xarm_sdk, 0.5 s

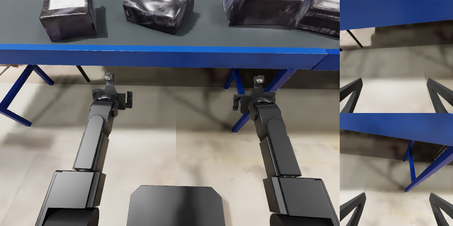R 601 -286 -45, 82 -12 -56, -2 -98 18, 99. L 606 265 -42, 83 8 -55, 1 -99 -13, 99. Base. Camera 217 26 469, 50 2 -87, 2 -100 -1
right.set_servo_cartesian([601.0, -285.8, -45.3, 162.4, -54.3, 13.3])
right.set_gripper_position(839)
left.set_servo_cartesian([606.0, 265.0, -42.2, -166.4, -55.6, -10.5])
left.set_gripper_position(841)
base.move(0.0, 0.0, 0.0)

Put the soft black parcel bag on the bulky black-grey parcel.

right.set_servo_cartesian([601.7, -261.9, -36.6, 156.1, -54.4, 25.1])
right.set_gripper_position(204)
left.set_servo_cartesian([599.1, 262.4, -35.7, -166.9, -56.7, -15.1])
left.set_gripper_position(199)
